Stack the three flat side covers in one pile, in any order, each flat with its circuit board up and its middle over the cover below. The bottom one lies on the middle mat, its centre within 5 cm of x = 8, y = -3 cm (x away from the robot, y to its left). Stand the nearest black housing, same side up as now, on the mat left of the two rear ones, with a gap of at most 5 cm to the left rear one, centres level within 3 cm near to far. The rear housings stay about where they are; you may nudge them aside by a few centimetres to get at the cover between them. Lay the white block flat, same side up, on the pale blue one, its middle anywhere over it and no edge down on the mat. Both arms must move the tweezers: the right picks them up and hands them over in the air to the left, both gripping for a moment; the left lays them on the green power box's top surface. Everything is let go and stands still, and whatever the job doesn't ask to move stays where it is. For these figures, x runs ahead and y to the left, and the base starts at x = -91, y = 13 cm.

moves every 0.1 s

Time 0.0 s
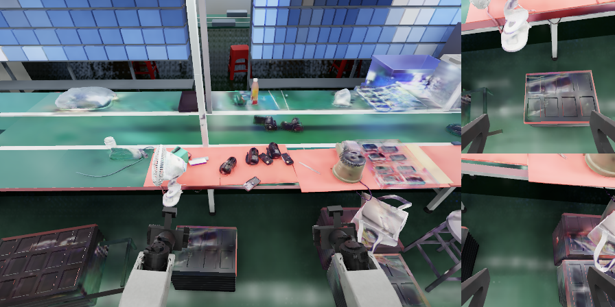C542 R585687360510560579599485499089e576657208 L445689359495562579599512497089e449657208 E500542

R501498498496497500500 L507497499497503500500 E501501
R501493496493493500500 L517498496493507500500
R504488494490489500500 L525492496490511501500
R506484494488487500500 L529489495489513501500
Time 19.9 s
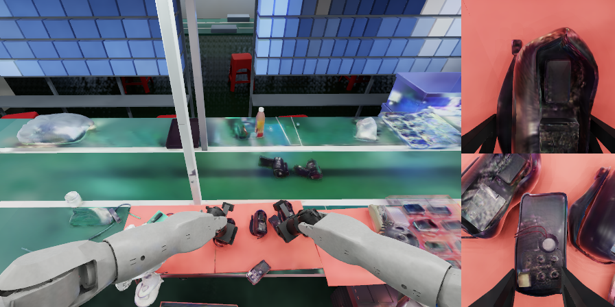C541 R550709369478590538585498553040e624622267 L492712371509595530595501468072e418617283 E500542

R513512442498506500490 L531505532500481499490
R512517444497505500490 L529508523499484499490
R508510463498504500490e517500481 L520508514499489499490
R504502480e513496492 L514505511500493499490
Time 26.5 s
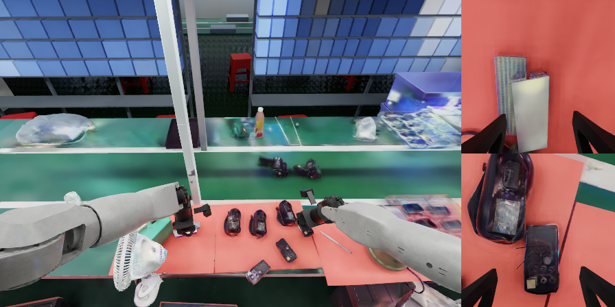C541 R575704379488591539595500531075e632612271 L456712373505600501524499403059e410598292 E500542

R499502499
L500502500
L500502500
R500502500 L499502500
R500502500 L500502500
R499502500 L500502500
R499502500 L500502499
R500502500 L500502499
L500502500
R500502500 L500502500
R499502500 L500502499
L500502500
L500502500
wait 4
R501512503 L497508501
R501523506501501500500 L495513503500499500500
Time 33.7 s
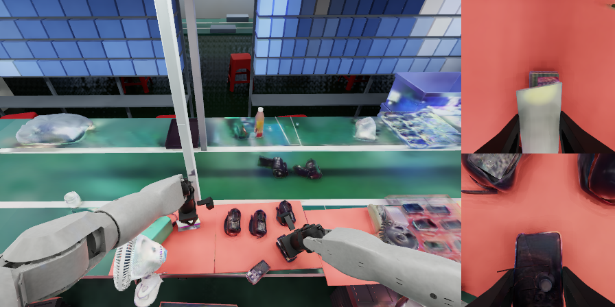C541 R552709356482591538589499545043e633615267 L457712382505600501521500402034e420608292 E500542

R498511503 L500514500
R498510500 L504512499
R499506499500500501521 L504509497500501499515
R500504499500500500521 L503506497500500500515
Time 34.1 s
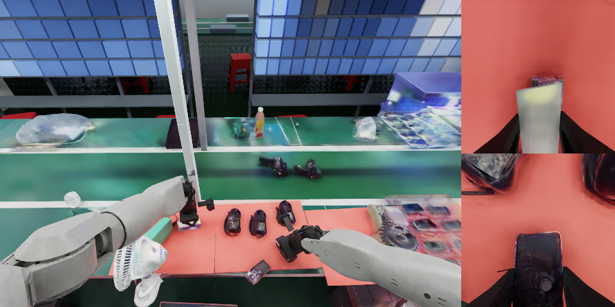C541 R551711357481591538589500545051e631616267 L458714383505600501520500402039e422609292 E500542

R501502500500500500520 L500504498500500500514
R501502500500500500505 L500503499
R501502500 L500503499
R501502500 L500503499
R501502500 L500503499
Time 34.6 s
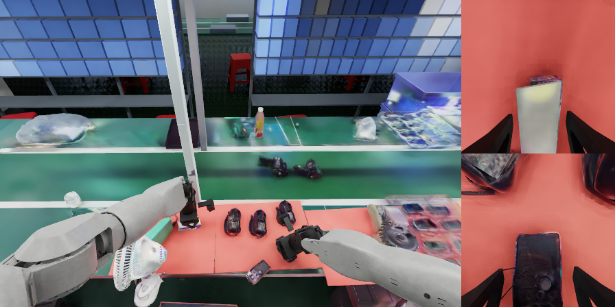C541 R551711357481591538589500545063e632616267 L458715383505600501520500402047e422609292 E500542

R503492500500500500473 L500492499
R506482501500500500473 L500480500
R525483505498496498484 L503465498500500500489
R545488512496493496500 L505454499501499501489
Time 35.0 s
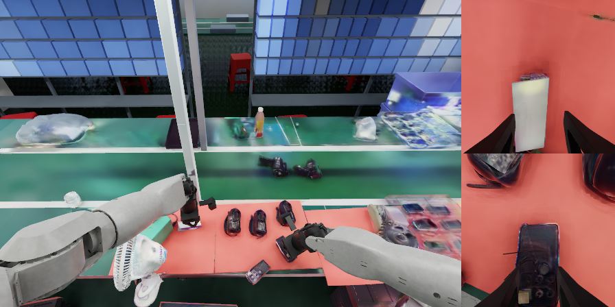C541 R554707355479592533587502549034e635613267 L461707380505600500520499402039e417606291 E500542

R563493519496492495500 L508457498501500500494
R570496520496492494500 L510465496e483491497
R570497518495492494500 L507478496e489497496
R566497518495491494500 L506489494
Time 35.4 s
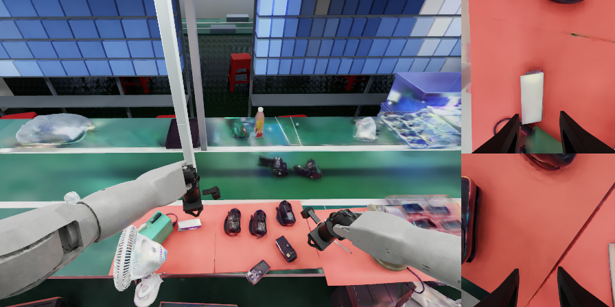C541 R580707360482596523579500561035e642602269 L465692380506600502519501402036e410601291 E500542

R560495519496492495500 L501499494
R553494519497493496500 L498501498
R541501516498495497500 L497501499
R531509512498496497500e495506503 L498501499
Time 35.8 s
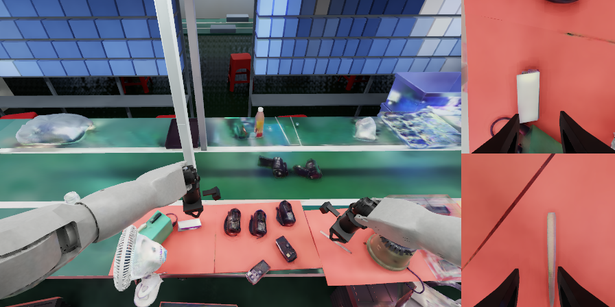C541 R600707365486598516573499569035e643596272 L465692379506600501520500402036e410601291 E500542

R514512507e493514499 L498501499
R501518498 L498502500
R495516492 L499502500
R496508496
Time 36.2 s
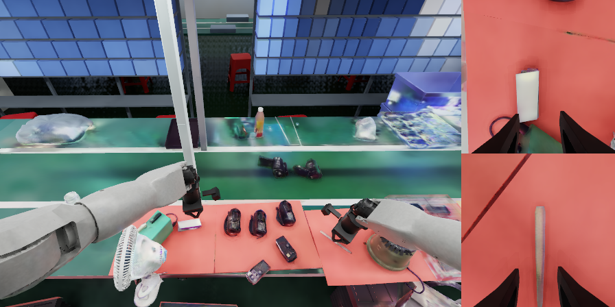C541 R602711365486598514572500570035e641600272 L465692379506600501520500402036e410601291 E500542

R499502500
R499500502
R499500502
R500500502
R500500502
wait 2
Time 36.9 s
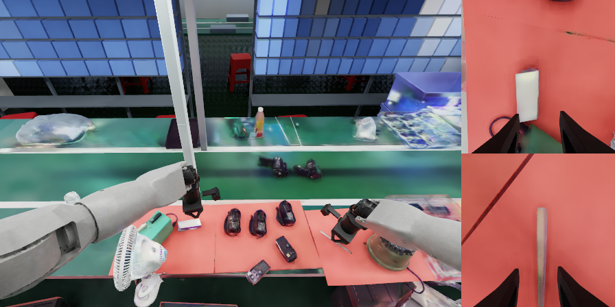C541 R601711365486598515572500570035e641600272 L465692379506600501520500402036e410601291 E500542

hold
R499502500
R500502499
R500502499
hold
R500502500
R500502500
hold
hold
R500502500
R500502500
R500502500
R500502499
R500502500
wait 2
R502511500
R503520501500501500500
R502520501
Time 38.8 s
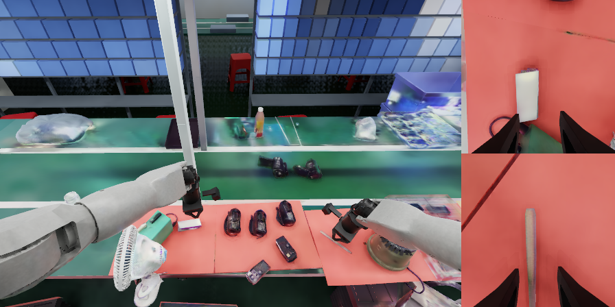C541 R603714367486598516573499569035e640601272 L465692379506600501520500402036e410601291 E500542

R497518497
R497513497e494513497
R499510499e495512496
R501509497500500500465
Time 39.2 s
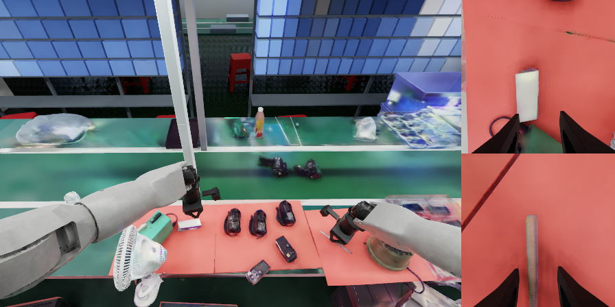C541 R602717367486598516573499569028e638604272 L465692379506600501520500402036e410601291 E500542

R501508495499500500465
R500505497499500500479
R500504500
R501504499
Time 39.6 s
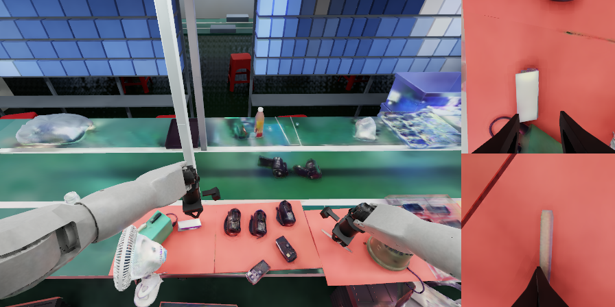C541 R602718366485598515573501569000e638605272 L465692379506600501520500402036e410601290 E500542

R500503499
R500503499
R500491499 L511501495499498495500
R499478499 L522500490497496490500
R485462496500500509500 L537497482495495482500
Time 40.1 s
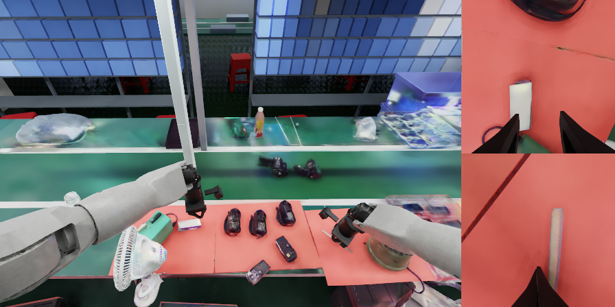C541 R600714364484598514572502569000e640603270 L471690377516599499523495403036e409603289 E500542

R475450497501501517500 L544497476493494478500
R465455494501501525500 L549493474492493475500
R458466489501500528500 L550492474492492474500
R455473484500499529500 L551487475492492473500
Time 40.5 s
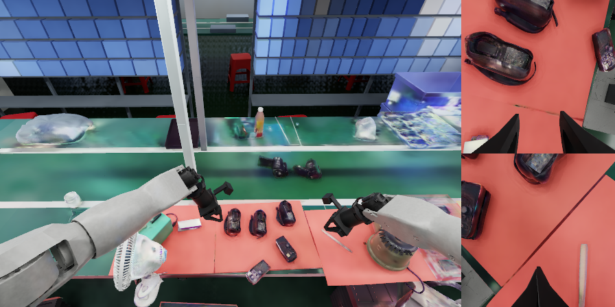C541 R585695364452586518568524569000e647599265 L492684369550586493529476407036e409610283 E500542

R452476478499499530500 L549484475492493473500
R454472481499499530500 L546481477493493473500
R456468483499499529500 L545478480493492473500
R460465485500500529500e500518484 L542475481492492473500
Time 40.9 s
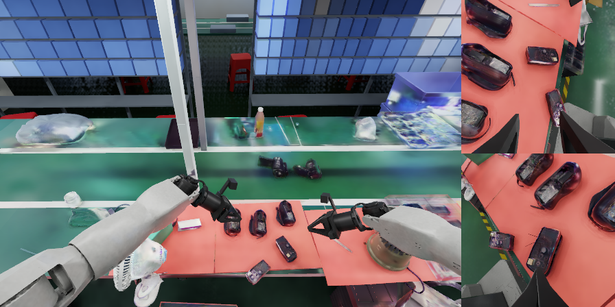C541 R566682358421559516551549570000e648603260 L508673362580560493526456414036e410620274 E500542

R460464485500500529500e498521483 L541473482492493473500
R460465481499500531500 L539469483492493473500
R460467477498499531500 L536467486492492473500
R463467481499498529500 L530468488493493474500
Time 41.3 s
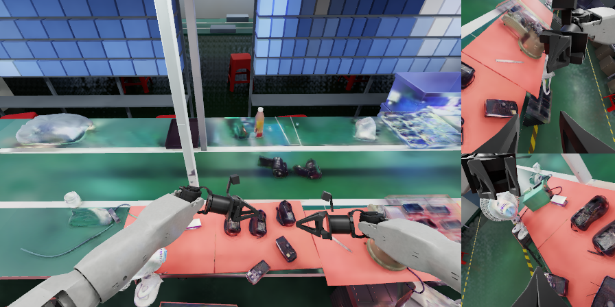C541 R551666352404521516526566570000e647609255 L522657358597525499515439422036e414630266 E500542

R468465485500499527500 L525471489493493475500e522531473
R475471489500500522500 L519477491494494480500e520527476
R480475490500500519500 L515481492495495483500
R487484493500499513500 L511489493497497488500
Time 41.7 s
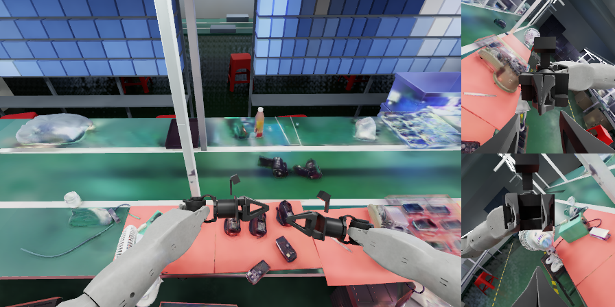C541 R542655348402492516506571571000e643615253 L529648355600499505503431428036e420638258 E500542

R491490494500499509500 L506490498498498491500
R496494499500500505500e496509496 L503496499499499496500
R499496500e498507496 L500497501
hold
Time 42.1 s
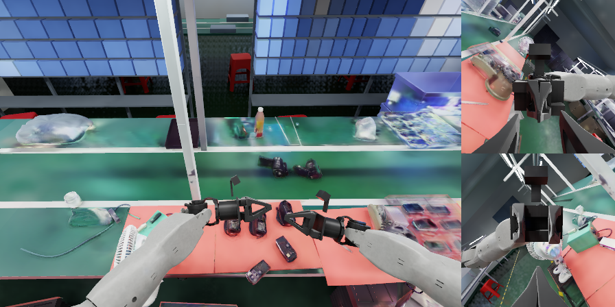C541 R540652348402486517502570571000e642617252 L530646354600494506500429429036e422640256 E500542

R500502497
hold
hold
hold
hold
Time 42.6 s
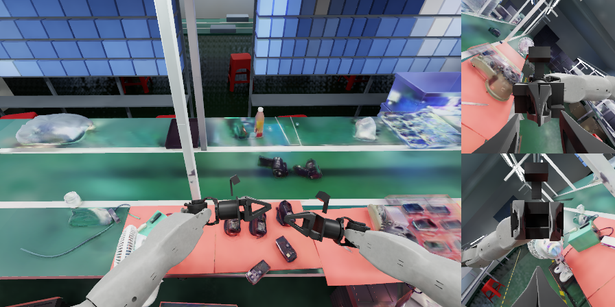C541 R540652348402485516501571571000e642617252 L530645354600493506500430429036e422640257 E500542

hold
L500502501
R504509503500500494536 L500502501
R509516505500500488536 L501502500
R518526510500501481528 L501502500
R527529515501501476508 L501502500
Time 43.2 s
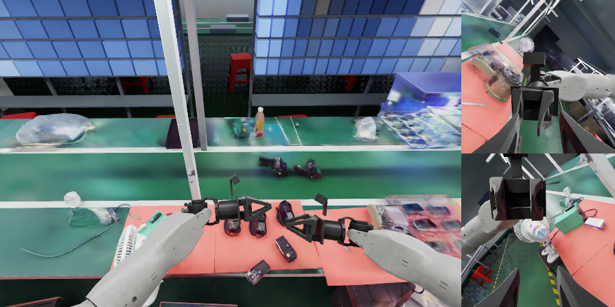C541 R543661348401505515514570570034e644614253 L530645354600493507500430429036e422640257 E500542

R533532518501501472500 L500502500
R537533520501501471500 L500502500
R539533519501501471500
R540532518501501471500e504491507
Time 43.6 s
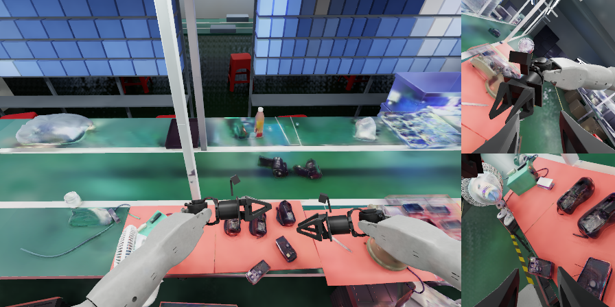C541 R557676354412545515542558570035e647607256 L530645354600493507500430429036e422640257 E500542

R542530518501500471500e502493507
R545530518501501472500
R547530517500501472500 L500502500
R548526517501501471500
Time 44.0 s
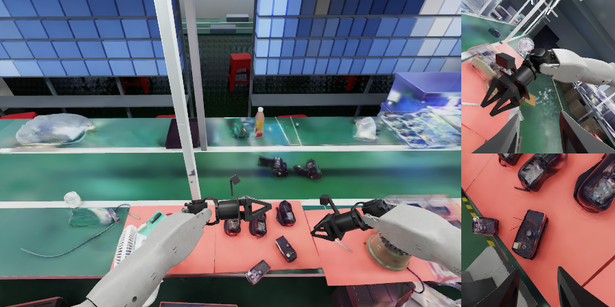C541 R575689358438577515562536570035e648604259 L530645354600493507500430429036e422640257 E500542

R550522519501501471500 L500502500
R550519519501500472500 L500502499
R548523518501500473500
R543526518501500475500
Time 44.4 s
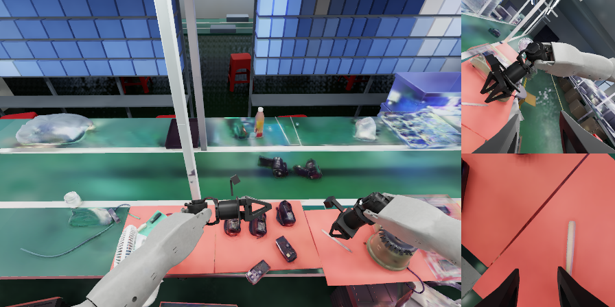C541 R597699364474595515571508570035e646602264 L530645354600493507500430429036e422640257 E500542

R526531512500500484500
R513534508500501492500
R504527505501501497500
R501522501
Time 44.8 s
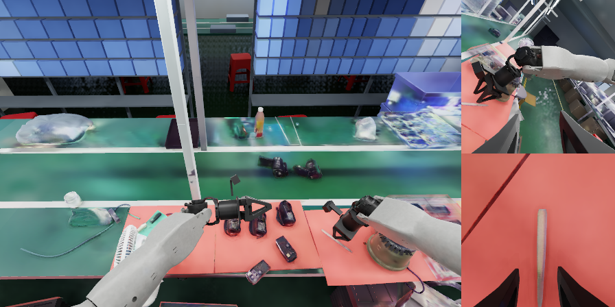C541 R602710367486598515573500569035e641605268 L530645354600493507500430429036e422640257 E500542

R499513499
R501506500
R501502501
R501501501
R501501501
R502502501
R501502501
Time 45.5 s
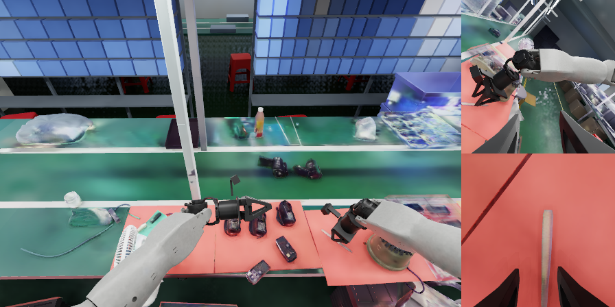C541 R602712366486598515572500569035e640606268 L530645354600493507500430429036e422640257 E500542

L500502500
hold
hold
hold
hold
L500502500
hold
hold
hold
hold
L500502500
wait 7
R501504501
R503507501499501500500 L500502500
R504508501
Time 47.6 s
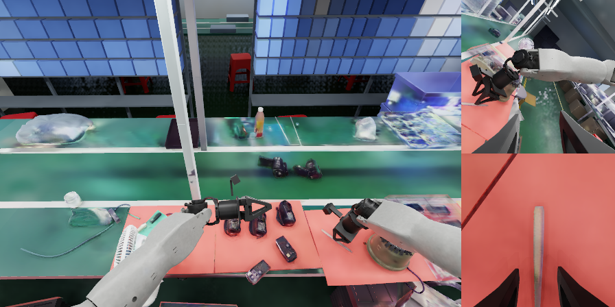C541 R604712367487598516573499568035e640606268 L530645354600493507500430429036e422640257 E500542

R501509501500501500500
R499509500500501500500
R499508499
R499507500
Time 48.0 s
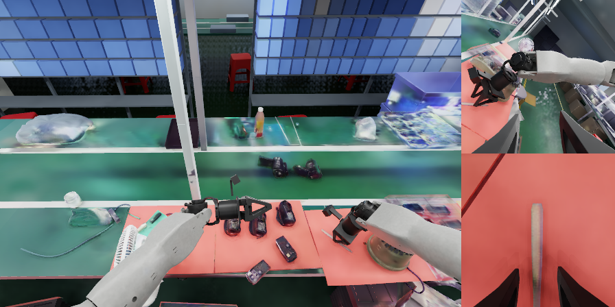C541 R605715367487598515574499567035e638608268 L530645354600493507500430429036e422640257 E500542

R500507501
R499509501500501500500
R498509500e497500505
R497509499e497499505
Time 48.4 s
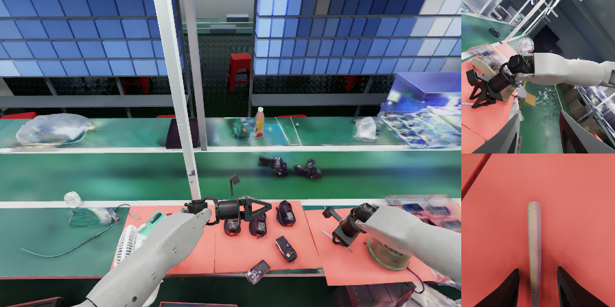C541 R605718367488598515575499566035e637608269 L530645354600493507500430429036e422640257 E500542

R498505501
R497504502
R497506501
R500500500
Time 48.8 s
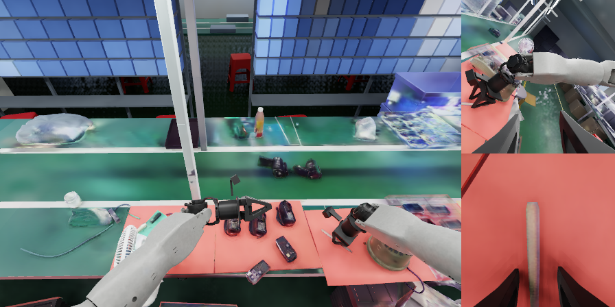C541 R605718367487598515575500566035e637608270 L530645354600493507500430429036e422640257 E500542

hold
hold
hold
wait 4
R499503500499500500495
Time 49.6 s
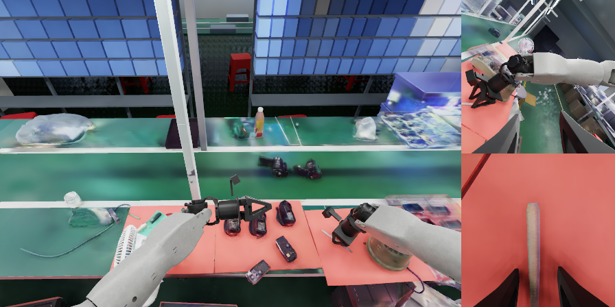C541 R605718367487598516575499566034e637608270 L530645354600493507500430429036e422640257 E500542

R499505499499500500495
R498505499500500500467
R500504499500501500470
R501503500500501499484
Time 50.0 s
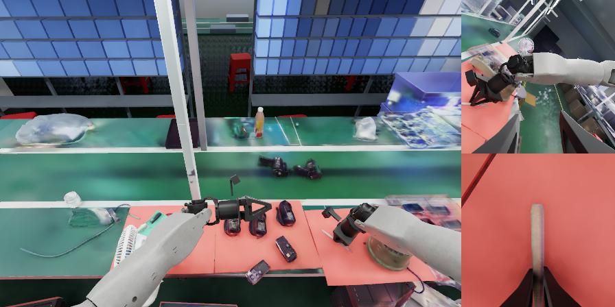C541 R604718367486598515575500566009e637607270 L530645354600493507500430429036e422640257 E500542

R501504499500500499491
R501504500500500500491
R501503500500500500491
R501503500
R501503500
R501503500
R501503500
R501503499
R500503500
R501503500
R501503500
R500503500
R501503500
R501503499
R501503500
R501503500
R500503500
R501503500
R501503500
R501503500
R501503500
R501503500
R501503499
R501503500
R501503500
R501503499
R500503499
R501503500
R500490500
R500477499
R484461496500500509491
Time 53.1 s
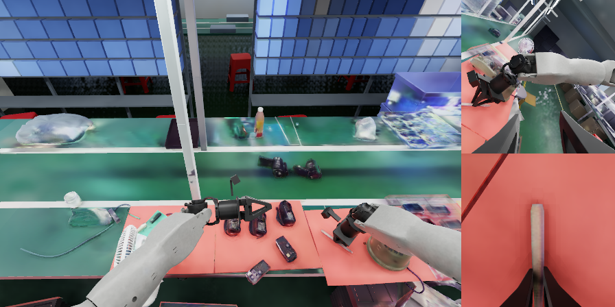C541 R602715365486598514575501567009e639606268 L530645354600493507500430429036e422640257 E500542

R474450497501500517491
R462454494502500525491
R455465490502499529491
R452472484500499530491
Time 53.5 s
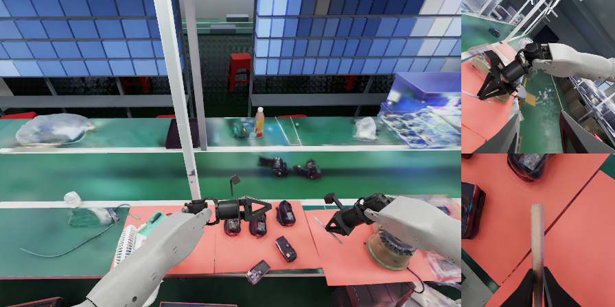C541 R587696365453586518570524567009e646602263 L530645354600493507500430429036e422640257 E500542

R451476478499498529491
R451471481500498529491
R453466484501499530491
R457464485501499530491
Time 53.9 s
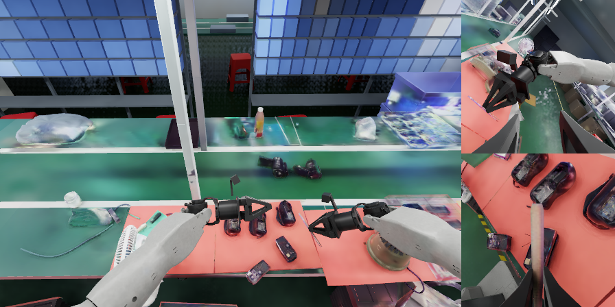C541 R567683358421559518553550568009e647605258 L530645354600493507500430429036e422640257 E500542

R458464483500499530491
R460464483500498529491e494521486
R461462483500498529491e491524486
R461463482500499530491
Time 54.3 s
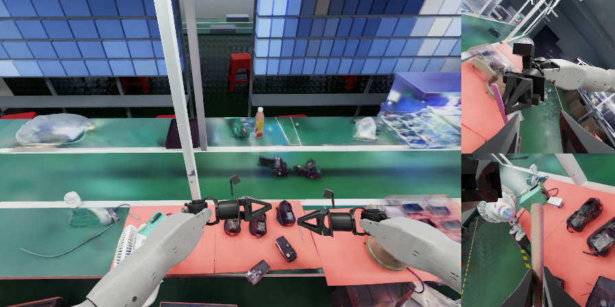C541 R552666354404522518528566570009e646612253 L530645354600493507500430429036e422640257 E500542

R463467480500498528491 L500502500
R471473484500498523491
R478475489501499519491
R486481494501499513491
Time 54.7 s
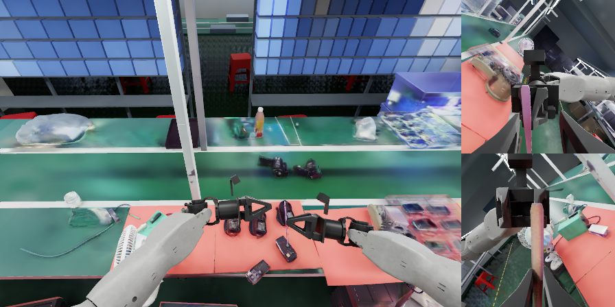C541 R542656348402493516507571570009e642618250 L530645354600493507500430429036e422640257 E500542

R491486496501499509491
R495492498501499505491
R498495499
R499498499
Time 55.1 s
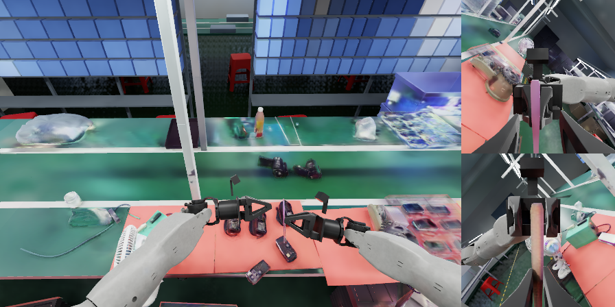C541 R540653348402488516503571570009e641619250 L530645354600493507500430429036e422640257 E500542

R500498499
R500498499
hold
hold
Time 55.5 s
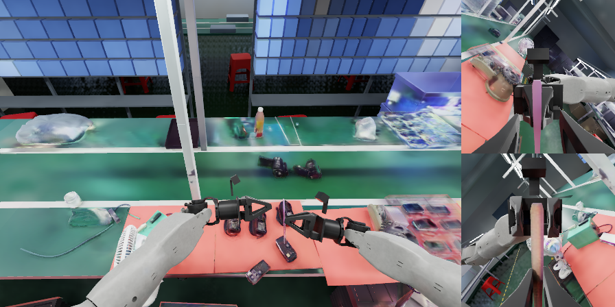C541 R540653347402487515502571570009e641619250 L530645354600493507500430429036e422640257 E500542

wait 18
L507502500
L513502500
L518500500
L519500500
R500502500 L518500501
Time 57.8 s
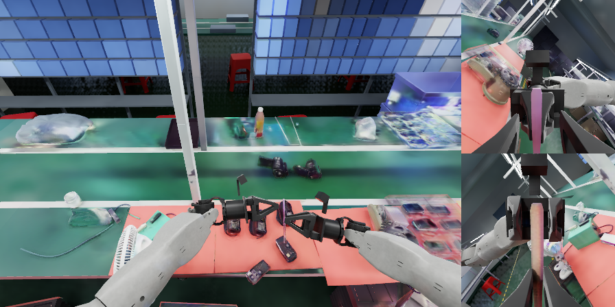C541 R540653347402487515501571571010e641619250 L536645354600493507499430429036e426641258 E500542

L518501501
L515501501
R500502500 L513500500
L507501501501499500464
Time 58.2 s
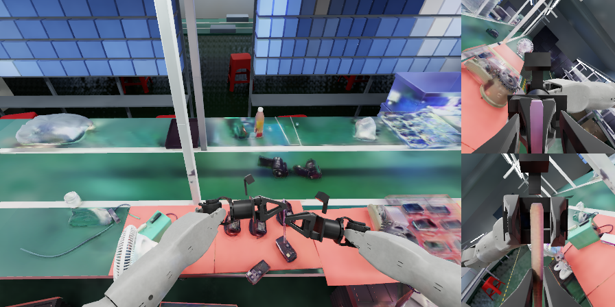C541 R540653347402487515501571571010e641619250 L541644354599492507500430429029e429641259 E500542

L502501501501499500464
L501502500500500500479
L500502500500500500491
R500502500 L500501500500500500491
R500502500 L501501499500500500491
L500502500
L500502500
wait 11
L500502500
L500502500
L500502500
hold
hold
hold
hold
hold
hold
hold
hold
hold
R500502500500500500519
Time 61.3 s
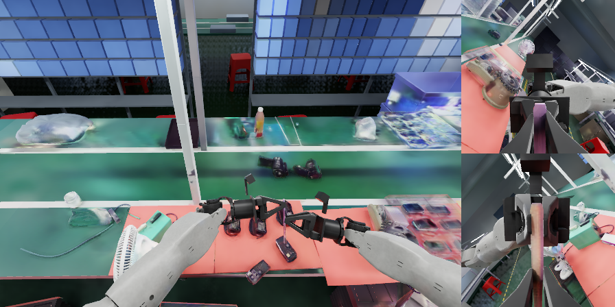C541 R540652347402487515501571571010e641619250 L541645355599493508500430429010e429641259 E500542

R500502500500500500519
R500502500500500500516
hold
hold
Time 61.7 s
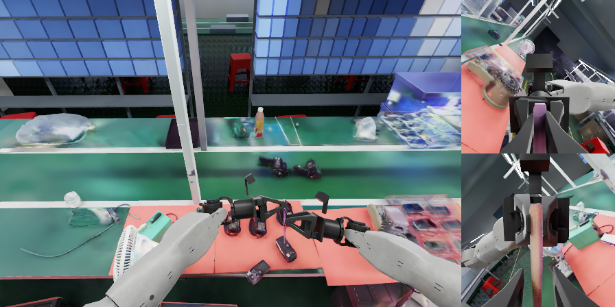C541 R540653347402487515501571571027e641619250 L541645355599493508500430429010e429641259 E500542

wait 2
R511503499501499499500 L486503500
R523504498502498498500 L473503501
R517511492508493493540 L458516508498498510491
R507518489513489487540 L445529516496496520491
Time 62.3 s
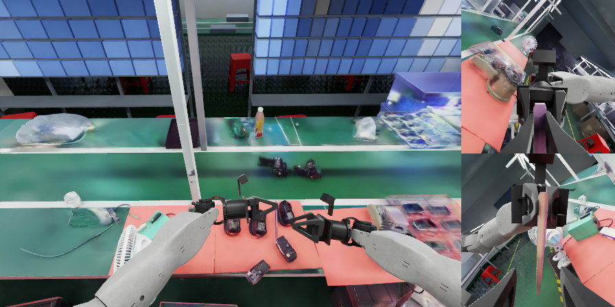C541 R545656344401493507501566575049e642617251 L532648355600500508506429430010e423639258 E500542

R490518488516485486536 L441537521496495526491
R478515487517483486517 L441537523496495529491
R474517489517483486507 L440534523496495530491
R477518489517483486500 L439533520496495529491
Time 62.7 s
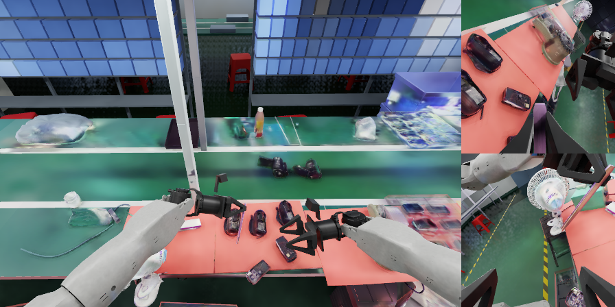C541 R538664338402515484493548588075e640615258 L509663364590541514540434436010e411631260 E500542

R480519490518483486500 L436531519496495529491
R482520492518483486500e487501518 L434529517495495528491
R483519493517483486500e486501518 L430525517495495527491e473471514
R481520493517483487500 L428522517496495527491e468461518
